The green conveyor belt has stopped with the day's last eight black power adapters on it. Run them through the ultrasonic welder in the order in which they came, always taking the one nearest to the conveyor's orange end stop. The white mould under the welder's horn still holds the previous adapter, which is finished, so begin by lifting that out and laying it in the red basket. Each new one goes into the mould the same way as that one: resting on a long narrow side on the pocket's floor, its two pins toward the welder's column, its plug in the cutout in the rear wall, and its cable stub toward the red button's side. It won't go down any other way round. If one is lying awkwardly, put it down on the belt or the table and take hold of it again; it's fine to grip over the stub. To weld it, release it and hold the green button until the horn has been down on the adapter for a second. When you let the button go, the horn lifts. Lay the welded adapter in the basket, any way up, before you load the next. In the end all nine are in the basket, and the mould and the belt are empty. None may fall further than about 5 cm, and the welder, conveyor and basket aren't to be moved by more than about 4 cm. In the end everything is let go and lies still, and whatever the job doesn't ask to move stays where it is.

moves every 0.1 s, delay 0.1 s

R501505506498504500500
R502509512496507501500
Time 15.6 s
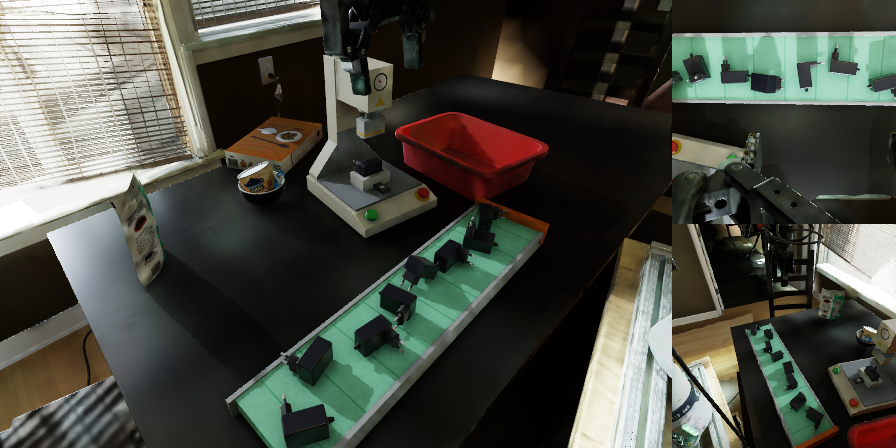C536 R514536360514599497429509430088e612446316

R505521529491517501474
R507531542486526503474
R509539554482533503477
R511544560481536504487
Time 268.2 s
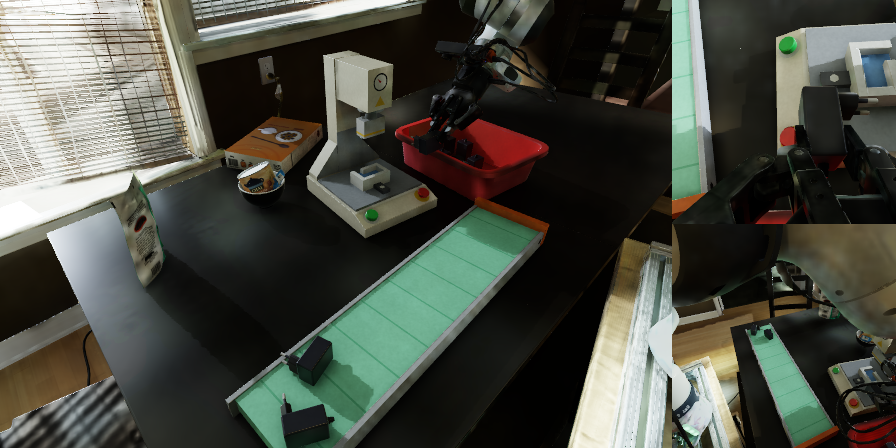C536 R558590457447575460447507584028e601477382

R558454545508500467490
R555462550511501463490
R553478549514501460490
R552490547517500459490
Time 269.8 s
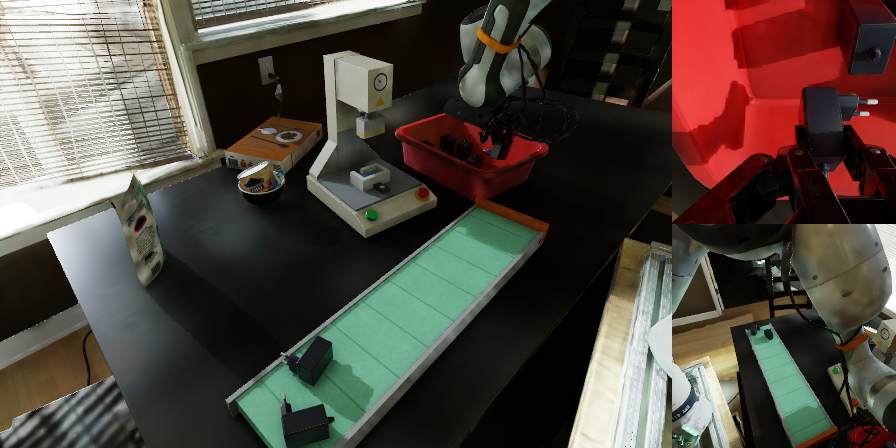C536 R602613482538590521447502585028e580481378

R489521531504497497490
R489523531504497498490
R489523530504498498490
R489522529504498499490
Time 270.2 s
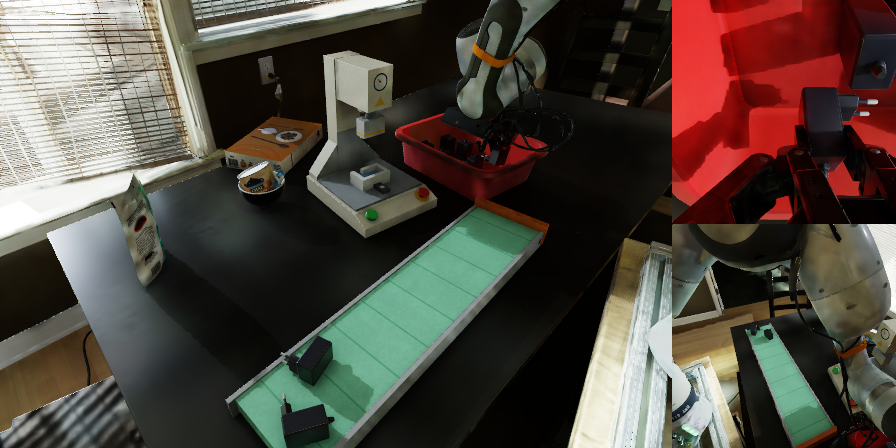C536 R602619484540589522447503585028e578486380

R489518528504498500490
R489514527503498500490
R488510525503498500490
R487507524503499501490
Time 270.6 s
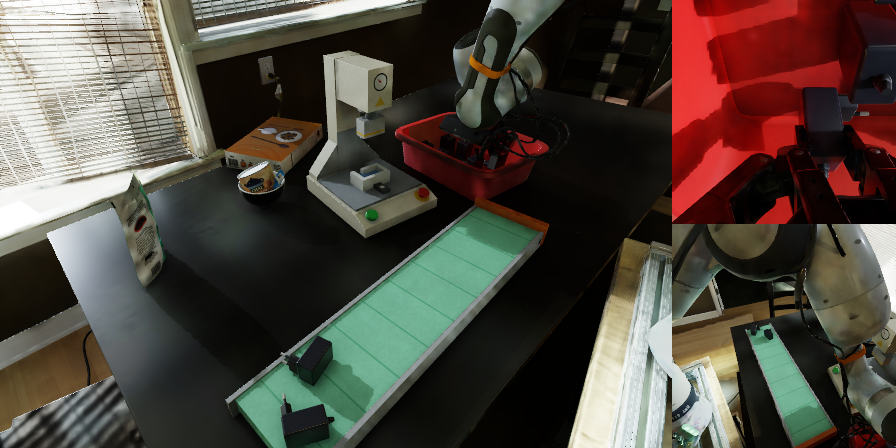C536 R603621485541588523446503584028e577489381

R487506523503499501490
R487506522503499501490
R487506521502498501490
R488505520
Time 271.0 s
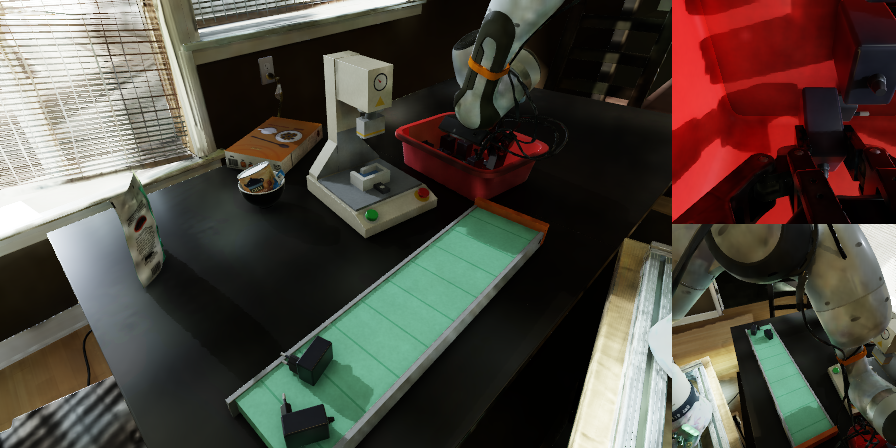C536 R602623486541588523446503584028e577490382

R489502518
R492498515
R493497511
R494497508
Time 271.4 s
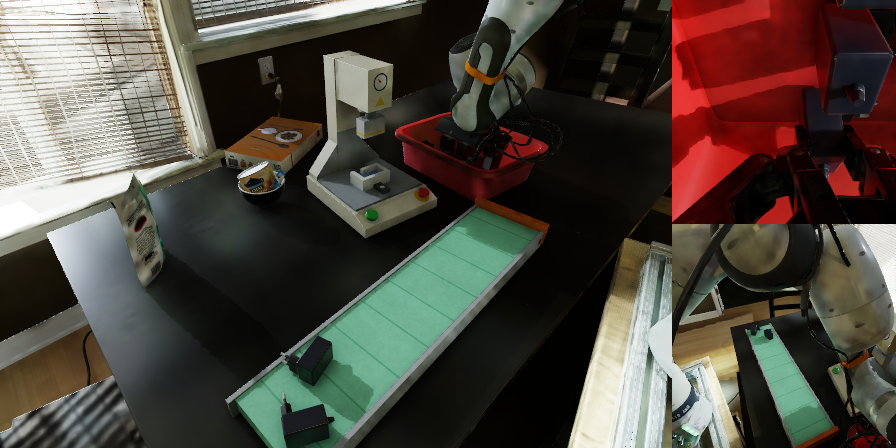C536 R600624490540588525445501584028e577493384

R496497505
R498497502
R500497500
R501497499
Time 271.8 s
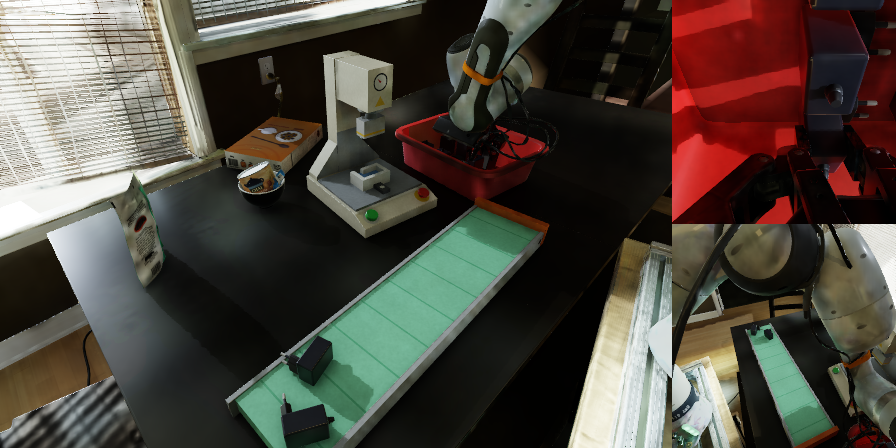C536 R599624491540588526445501584028e577493384

R501498498
R501498498
R500498498
R500498498
R500498498
R500498499
R500498499
R500498499
R500498499
R500498499
R500498499
R500498499
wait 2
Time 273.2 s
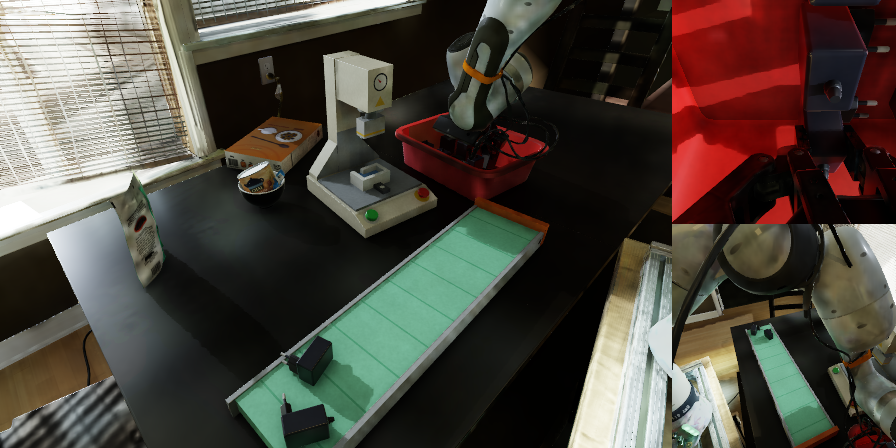C536 R600623491540588525445501584028e577493384

hold
hold
R501501499500500500514
R502501499500500500513
R502501499500500500513
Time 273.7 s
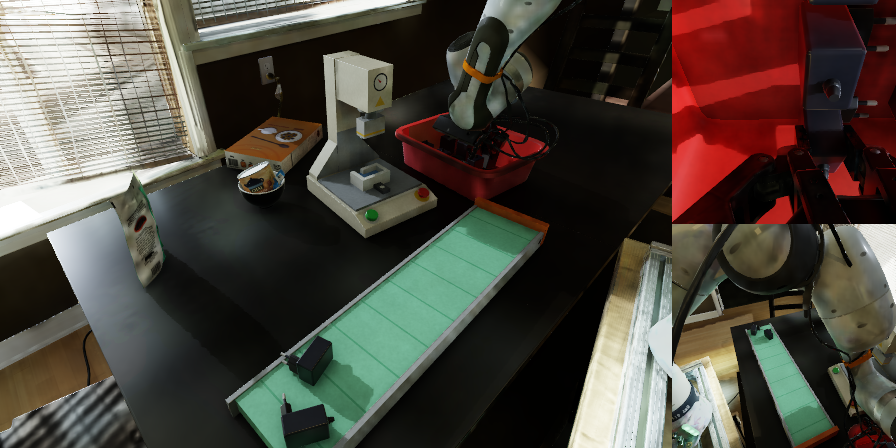C536 R600623491540588525445501584035e577493384

R501500499500500500506
R499495498
R496490497
R489476491
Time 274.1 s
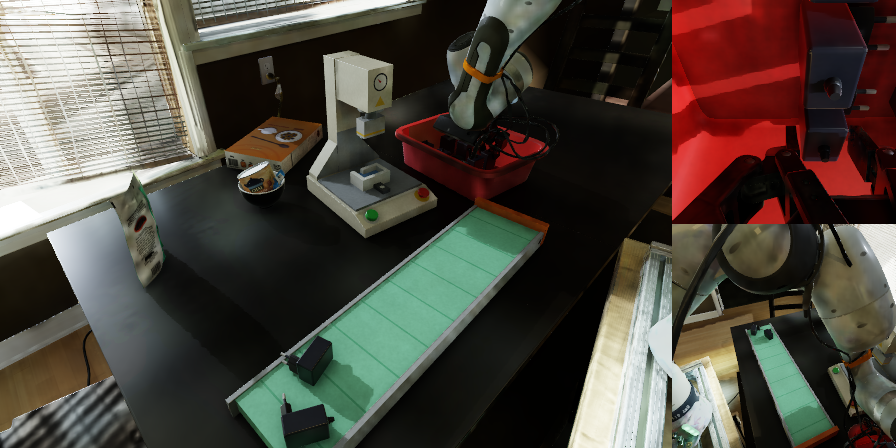C536 R600622491540588525446500584041e577492383

R482464484
R471454467497498502521
R463449452494498504521
R458450435491497507519
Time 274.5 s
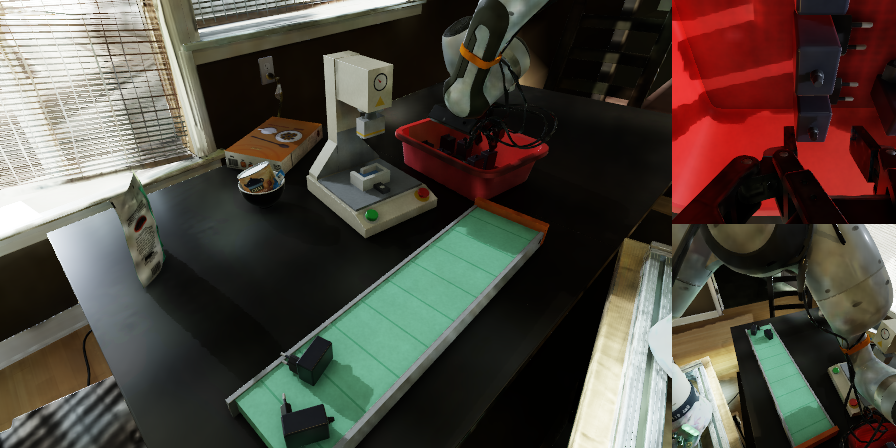C536 R592612486539589524445501583053e577483377

R457453424490496509510
R457460415488495512500
R456466410487495513500
R456473408487494514500
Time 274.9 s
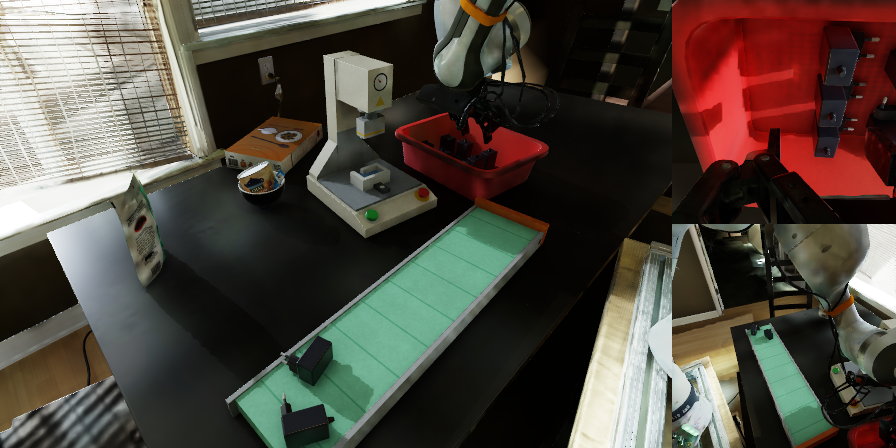C536 R578600465530594515442505581063e581468363

R456477409487494514500
R456484410487494514500
R456489411487494514500
R455495414487494514500
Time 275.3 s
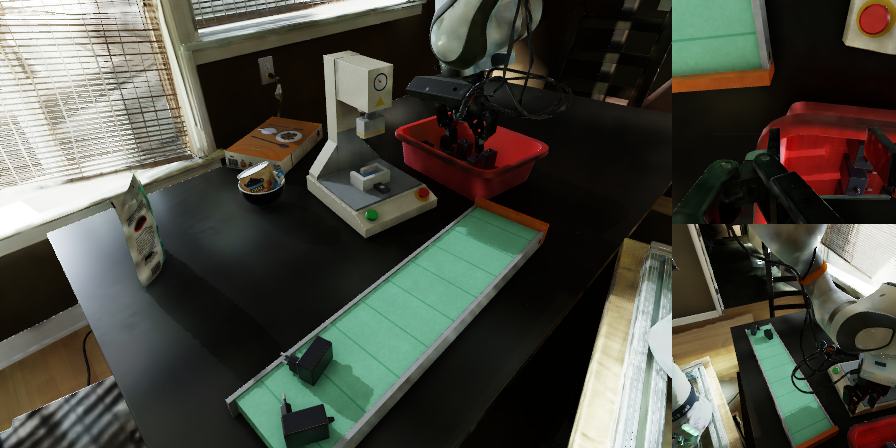C536 R563596437516599502436508577063e589457352

R455500416487494515500
R453504420487495515500
R453506423487495514500
R450509426487495514500
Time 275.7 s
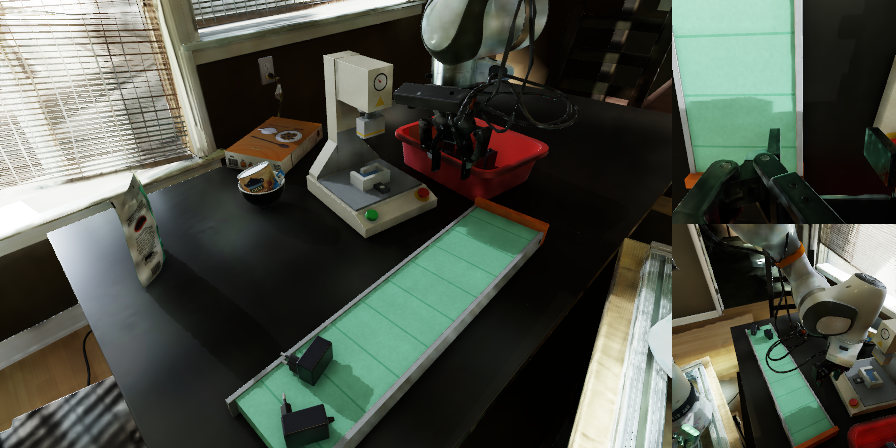C536 R546598407499599485430510570063e592453344

R448511429487495514500
R446513432487495514500
R445514435487495514500
R444516437486495515500
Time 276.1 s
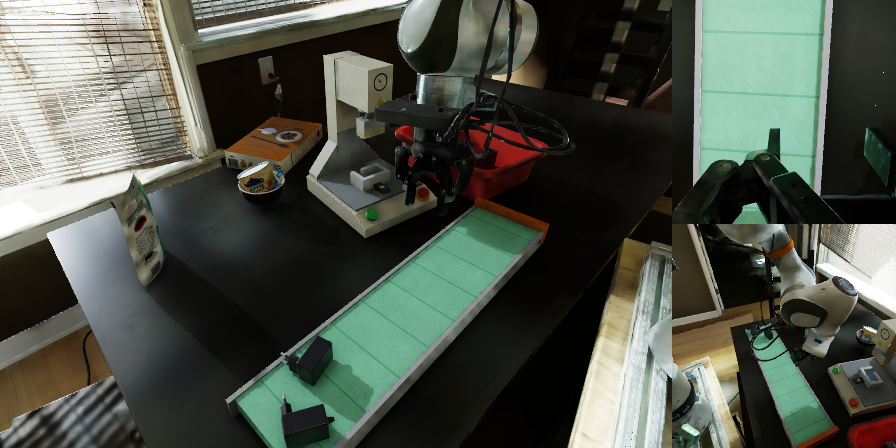C536 R529601383485594469424509564063e590453342

R443520439486495515500
R442523439485495515500
R441525440484494515500
R440524442483494515500
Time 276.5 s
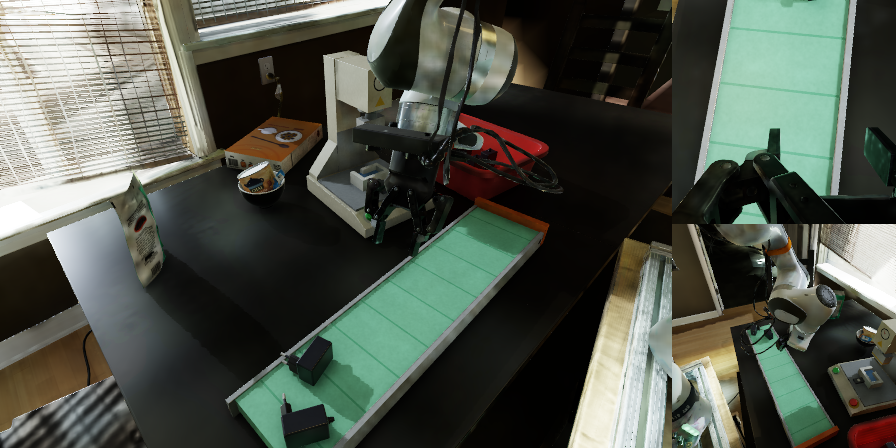C536 R512604359472584452418505557063e583456343

R439524445482495516500
R447521454484496515500
R455519462485497513500
R466516477489498509500
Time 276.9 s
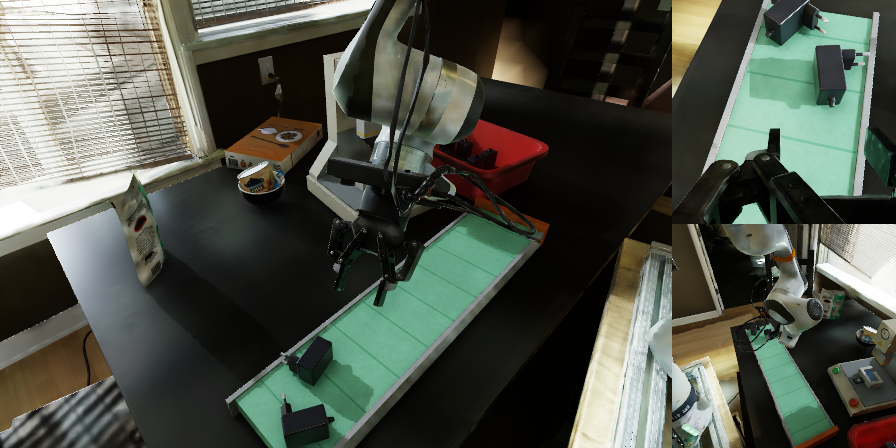C536 R500607342465571439414502551063e576461346

R474513489492500507500
R482510500495501504500
R488508506497502502500
R492507509
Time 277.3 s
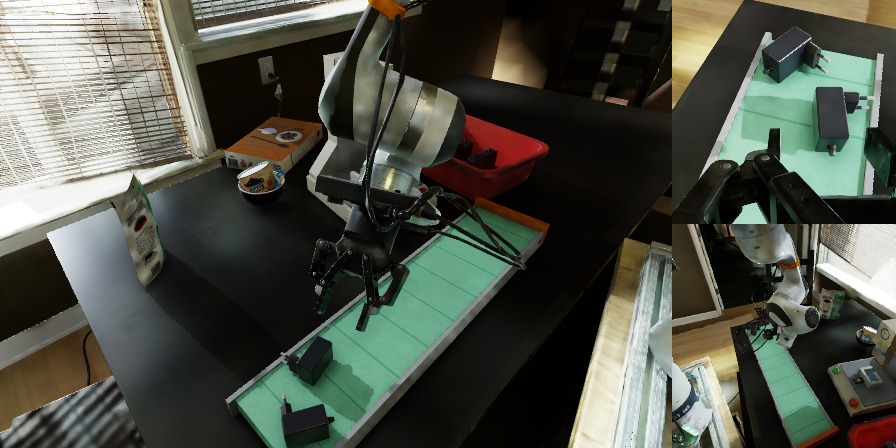C536 R495609336463565434413500549063e572464350

R493507510
R494507509
R494508508
R495508507
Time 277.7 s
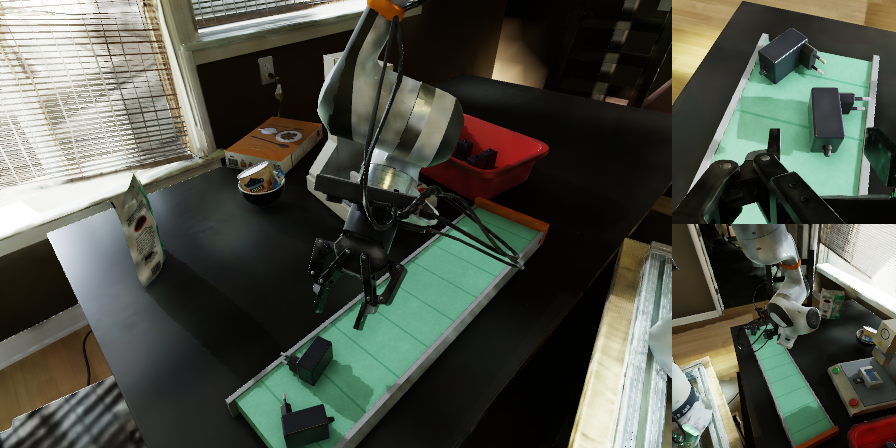C536 R494609338462564434413499549063e572465351

R496507505
R498505503
R499502501
hold
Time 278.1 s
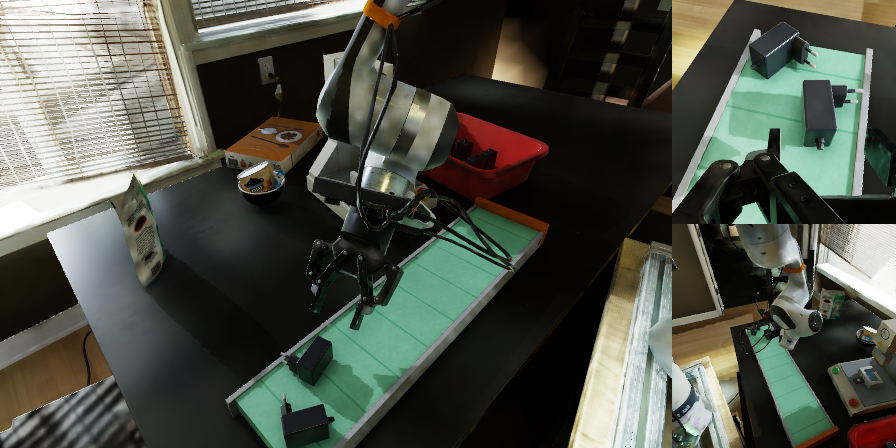C536 R493611339461564433414500551063e571467353

hold
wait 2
R501499501
R501499501
R501498500
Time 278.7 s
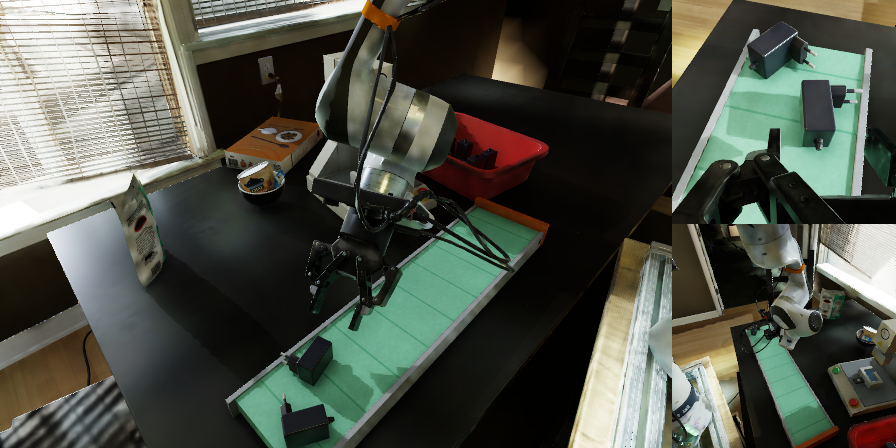C536 R493611339461564434414500551063e570467353

R501498500
R501498499
R501498499
R502498499
R502498499
R502499499
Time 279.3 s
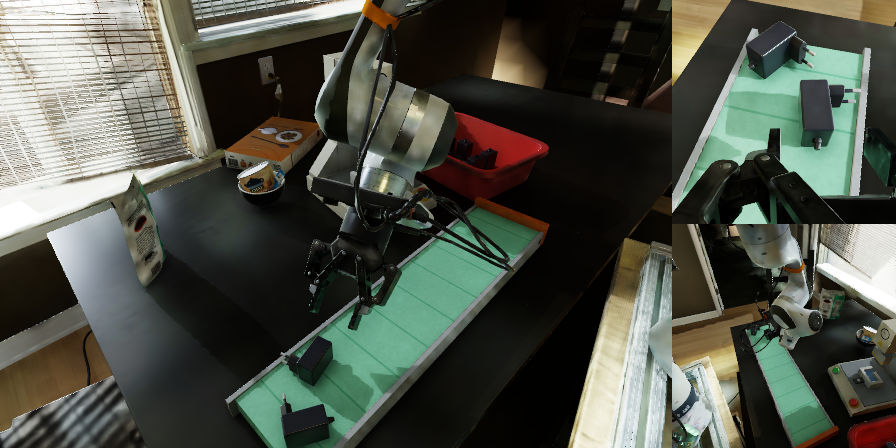C536 R493611339461564434414500551063e571467353

R503500499
R503500499
R502500499
hold
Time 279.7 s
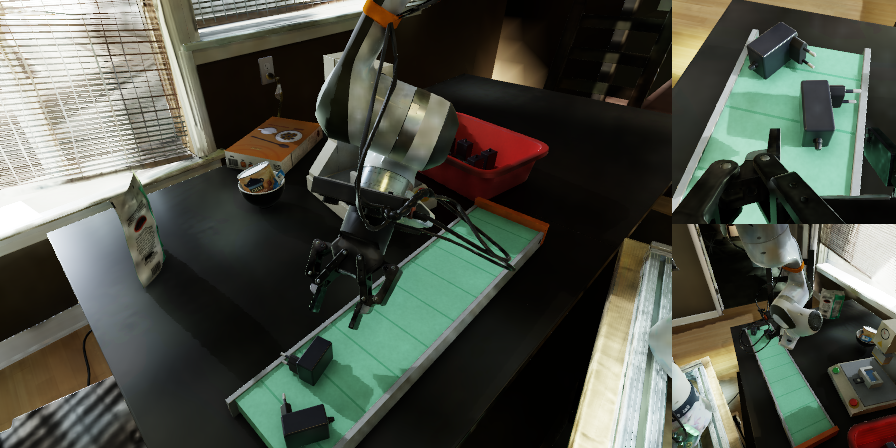C536 R493611339461564434414500551063e571467352

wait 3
R499503498
R498505496
R494510491
R491515486
R488520482
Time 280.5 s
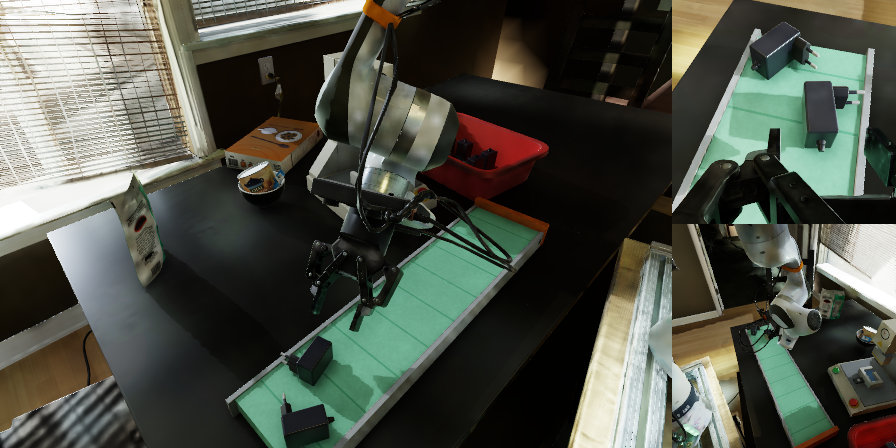C536 R493611336462565434414500550063e570467352

R486524481
R486523485
R486520490
R487516497
